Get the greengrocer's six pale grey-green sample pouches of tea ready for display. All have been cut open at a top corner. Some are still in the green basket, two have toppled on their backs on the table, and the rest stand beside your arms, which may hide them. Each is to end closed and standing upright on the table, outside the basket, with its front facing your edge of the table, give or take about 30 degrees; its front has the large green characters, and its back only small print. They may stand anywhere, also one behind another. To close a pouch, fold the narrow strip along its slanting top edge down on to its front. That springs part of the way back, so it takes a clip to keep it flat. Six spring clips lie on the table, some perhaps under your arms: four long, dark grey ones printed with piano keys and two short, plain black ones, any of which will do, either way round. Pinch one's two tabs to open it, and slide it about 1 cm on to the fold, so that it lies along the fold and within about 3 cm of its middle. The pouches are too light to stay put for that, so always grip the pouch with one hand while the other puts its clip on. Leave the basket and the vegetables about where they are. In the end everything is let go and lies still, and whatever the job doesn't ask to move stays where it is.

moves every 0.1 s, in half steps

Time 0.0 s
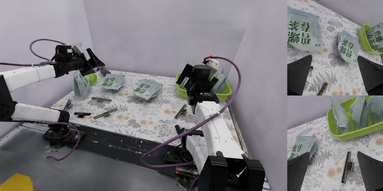C535 R561587402529513595588535468094 L435583441546521586578444472094

R493542487476492494460
R485586473452486490460
R473632445421474483462
R462654419401464478491
R457646391395454478494
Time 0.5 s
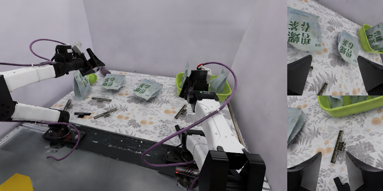C535 R559603397524539589592522466047 L435583441546521586578444472094

R454626373396448482500
R459600353399446485500
R460582341400444489500
R463560344407444493500
R467544351415444498500
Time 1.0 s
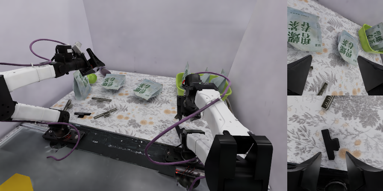C535 R551625371505587550600499492046 L435583441546521586578444472094

R476548401438458500500
R481556445461468502500
R489558480480482501500
R492562494490490501500
R494540502496494501500
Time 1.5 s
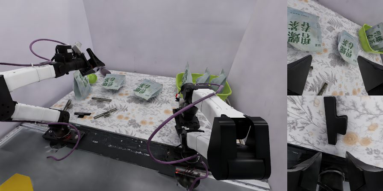C535 R548635361499596527600499506046 L435583441546521586578444472094

R497526503500496500500
R497510503
R499506502
hold
hold
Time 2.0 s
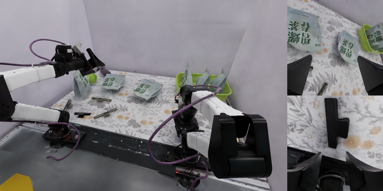C535 R548638361499596527600499508046 L435583441546521586578444472094

hold
hold
hold
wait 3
R498506501
R498512499
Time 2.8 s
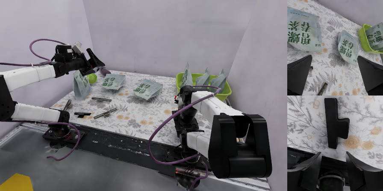C535 R548638361498596526600499508046 L435583441546521586578444472094

R498512499
R500512500
R499512504
R499512504
R499512502
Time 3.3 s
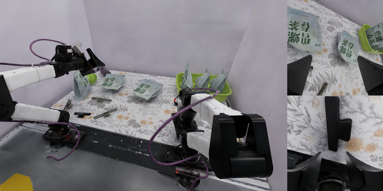C535 R548641361498597526600499509046 L435583441546521586578444472094

R499514502
R501512502
R501512504
R499510504
R500512506
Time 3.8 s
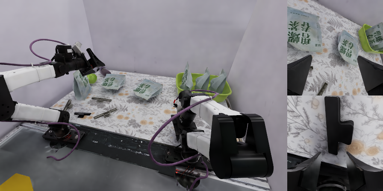C535 R547644361498596526600499509046 L435583441546521586578444472094

R501514504
R501514502
R501514502
R501514502
R500500500500500500500
hold
R500498500
R500496500
R499494498
R499494498
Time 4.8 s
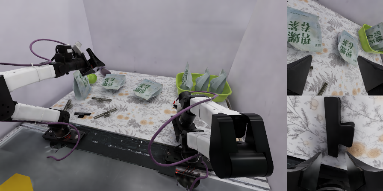C535 R547645361498596527600499509046 L435583441546521586578444472094

R499494498500500500460
R499496498500500500460
R499496498498500501465
R499496498498500501481
R499496496498500501481
R499496498500500500481
R499496498
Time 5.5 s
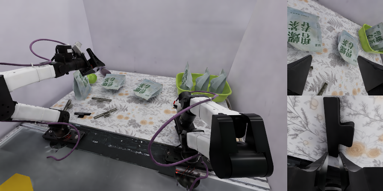C535 R548645360498596526600499509020 L435583441546521586578444472094

R499496498
hold
R499496502
R499496504
R500498506
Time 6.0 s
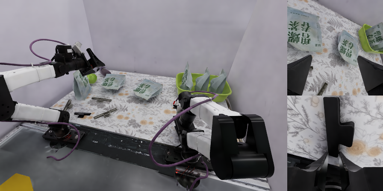C535 R547645360498597526599499510020 L435583441546521586578444472094

R502498506
R502498506
R502500506
R501500504
hold
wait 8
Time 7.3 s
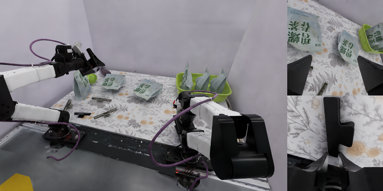C535 R547645360498596527599499510020 L435583441546521586578444472094

R500500500500500500527
R500500500500500500527
R499500498498500501526
hold
hold
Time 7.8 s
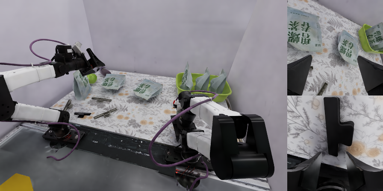C535 R547645361498596527599499510046 L435583441546521586578444472094

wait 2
R501492496
R500484494496502501500
R500476494
R500472494
R500474494496504501500
R501474496498504501500
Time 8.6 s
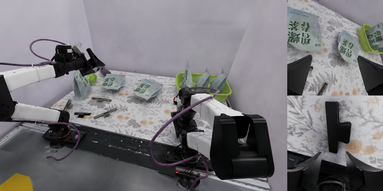C535 R547640362498596528599499510046 L435583441546521586578444472094

R500482494
R502490491
R501496489496504499500
R501498489494504500500
R501498489496504501500
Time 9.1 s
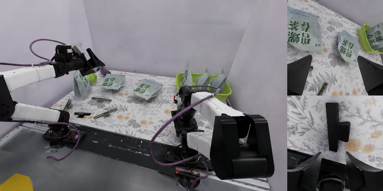C535 R547639362498596529600499510046 L435583441546521586578444472094

R501498489
R502498491
R500498494
hold
hold
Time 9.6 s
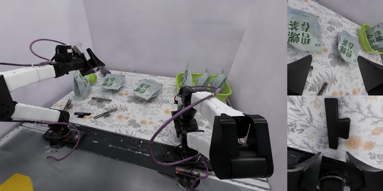C535 R547639361498596527600500508046 L435583441546521586578444472094

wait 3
R501506502
R501512502
R501518502
R501522502500498500500
R501528504
R501532502
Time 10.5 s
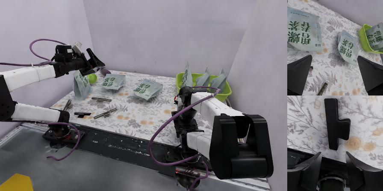C535 R547639361498596527600500508046 L435583441546522586578444472094

R501532502
R501532502
R501532502
R500532500
R500532500
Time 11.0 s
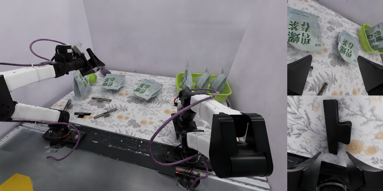C535 R547643361498596527600500508046 L435583441546522586578444472094

R500530500
R500530500
R500530500
R500530500
R500530500
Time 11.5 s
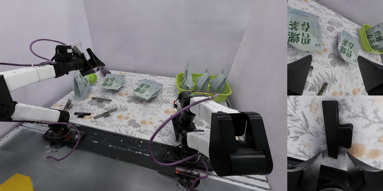C535 R547645361498596527600500508046 L435583441546522586578444472094

R500530500
R500500500500500500500
hold
R500498500
hold
R500500500500500500460
R500500500500500500460
R499500498500500500465
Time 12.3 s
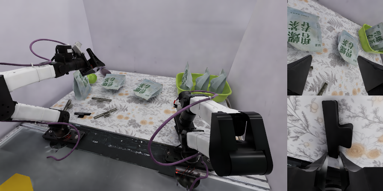C535 R547645361498596527600500508020 L435583441546522586578444472094

R499500498500500500481
R499500498500500500481
R499502498498500501481
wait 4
R500494492496500499490
R499488482492498500490
R498462492496492501490 L510524489487508507462
R493438506502486501490 L519550478474516513462
R465426548519448503490 L535576460458528521472
